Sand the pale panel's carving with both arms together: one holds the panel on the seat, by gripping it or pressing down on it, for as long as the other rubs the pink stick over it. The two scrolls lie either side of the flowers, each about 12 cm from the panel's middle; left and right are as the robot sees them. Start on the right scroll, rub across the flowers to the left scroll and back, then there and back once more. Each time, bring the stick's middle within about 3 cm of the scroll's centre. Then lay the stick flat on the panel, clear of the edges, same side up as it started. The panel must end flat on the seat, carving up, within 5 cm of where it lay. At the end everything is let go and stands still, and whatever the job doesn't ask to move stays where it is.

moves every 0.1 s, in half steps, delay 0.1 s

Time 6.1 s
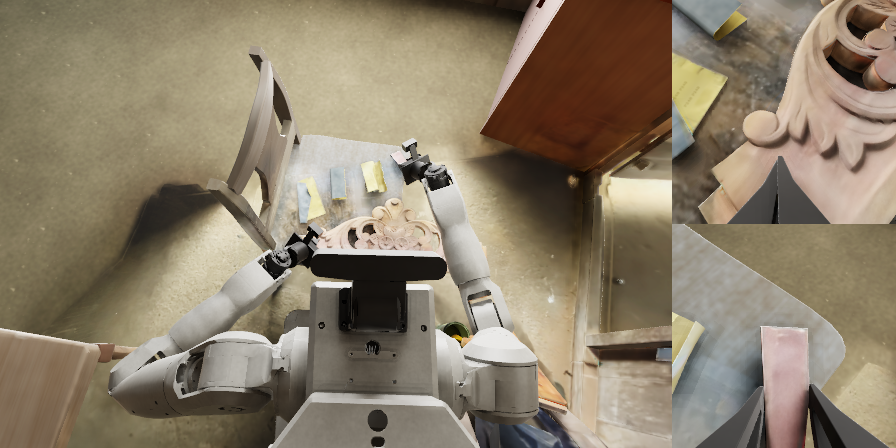C572 R556814409467572560587499549032e595777269 L484813338548571551572501431000e385755232

R469470416502512501490 L503504499
R473488384500510504490 L504504497
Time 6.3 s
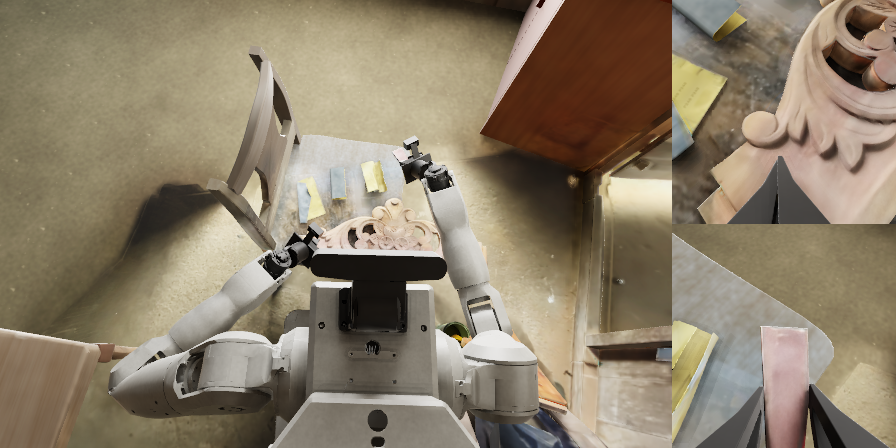C572 R555807406470571564589498545032e594778265 L484813338548571551572501431000e385755232

R493500365498512503490 L503504499
R511502362499514502490e498512357 L503504499e495496509
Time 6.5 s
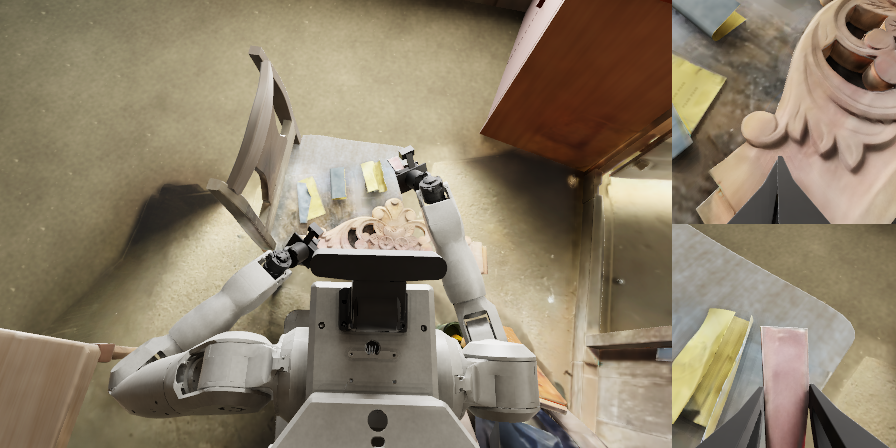C572 R551806395470570564590499543032e592781256 L484813338548571551572501431000e386755232

R527500362502516501490e501502351 L503504499e495496509
R525498353501514503490e501494342 L501504498
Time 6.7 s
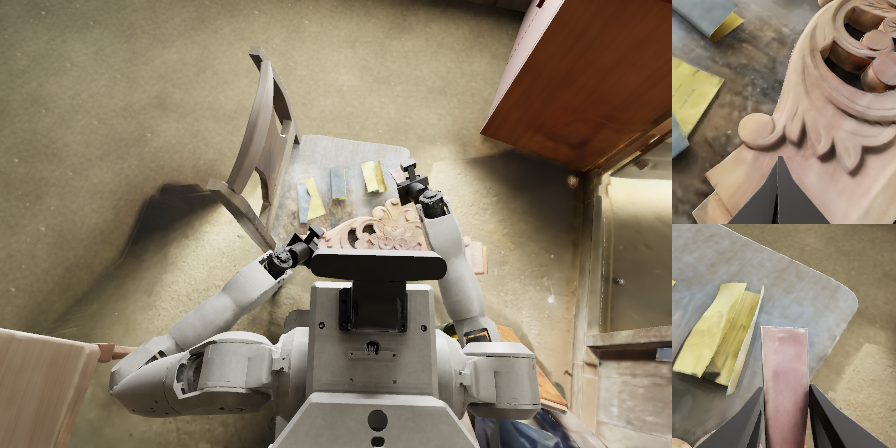C572 R552806385473570566592499539032e591782245 L486813338549570551572500430000e386755232

R535504348501516503490e499486334 L498506499
R541506340501518503490e497474324 L498506499
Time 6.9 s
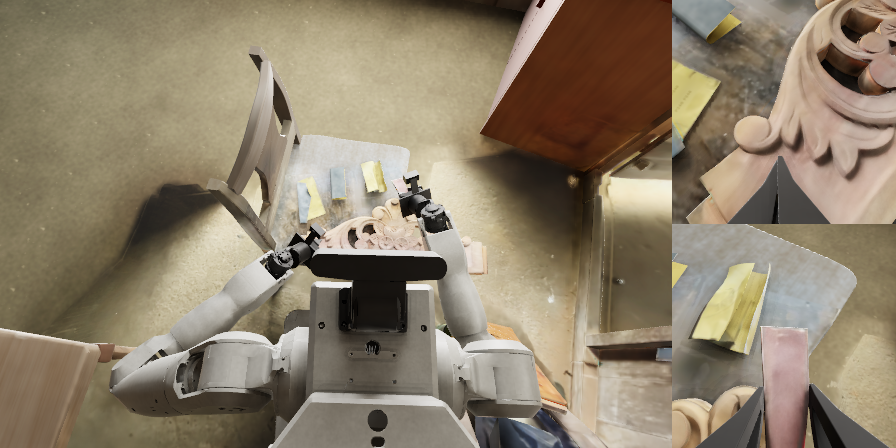C572 R554805376475570567593499536032e591782234 L486813338550570551572500430000e386755233

R548508337501518503490e498462315 L498508499
R556508330502520501490e500448307 L497510498
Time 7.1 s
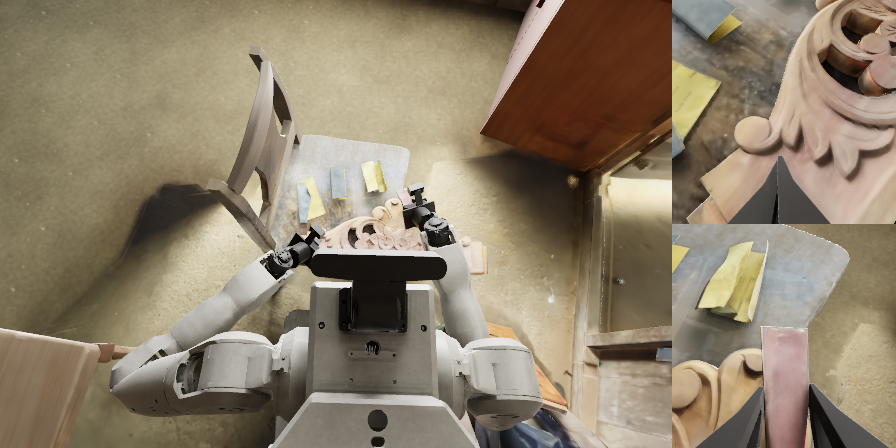C572 R557805366477569568595499532032e591780224 L486813338550570551572500430000e386755233

R570512326500516500490e516432307 L497510496
R580516320500512500490e530416306 L497512496
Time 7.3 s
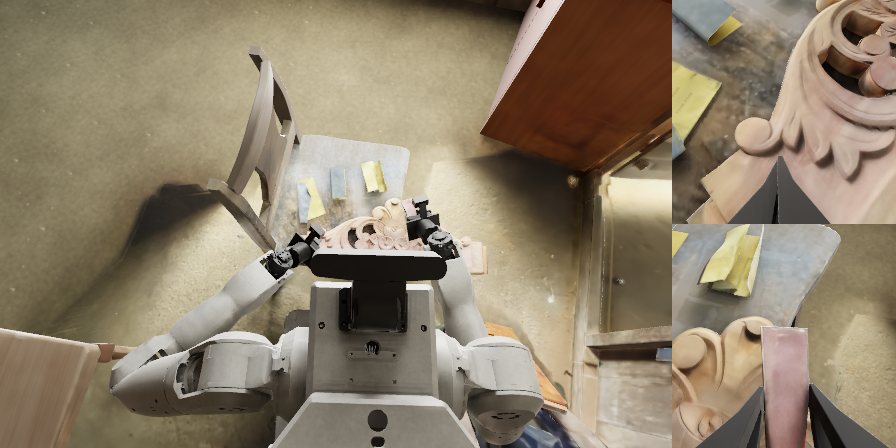C572 R560806357480569569596500529032e591778213 L486813339550570552572500430000e386755233

R587520340500508500490e543414329 L497514496
R592522359e550414354 L496516495
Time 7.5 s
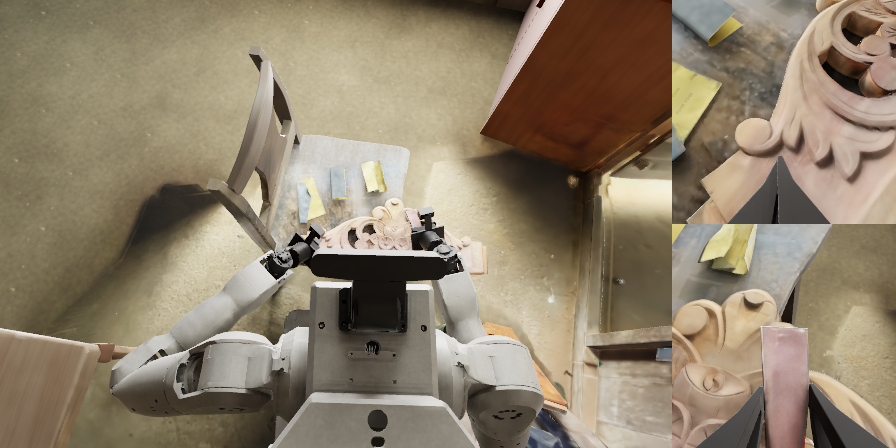C572 R563807349481568570597501526032e592775203 L486813339550569552572500430000e386755233

R576530393e544430392 L496516495
R553538426e535450430 L494516494
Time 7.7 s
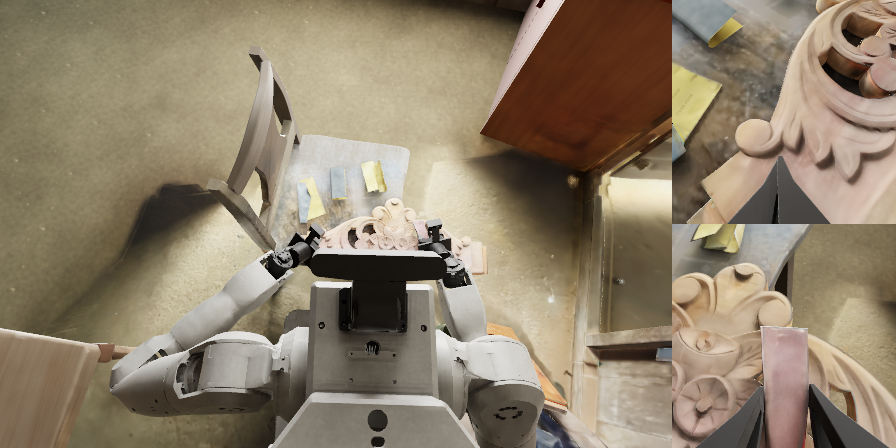C572 R568808342482568571597501524032e593771196 L486813339550569552572500430000e386755233

R522536457e520474465 L494514494
R505522487 L494514494
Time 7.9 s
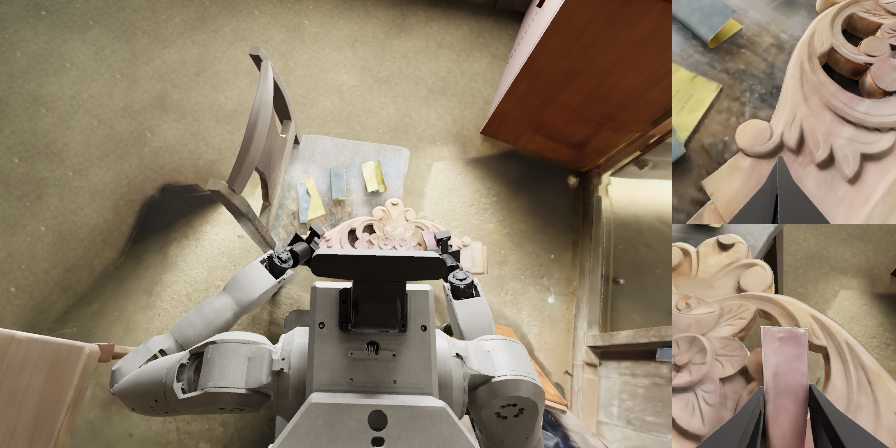C572 R575811334483569571597499523032e597765188 L486813339550569552572500430000e386755233

R499512502 L494514494
R499514502 L494514494
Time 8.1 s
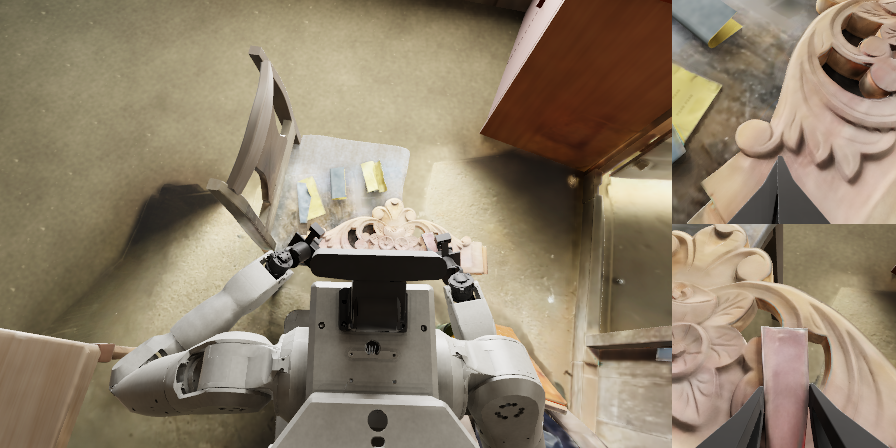C572 R575812333483569571597499523032e598765187 L486813339550569552572500430000e386755233

R500512500 L494514494e494496506
R501510498 L494514494e496496507
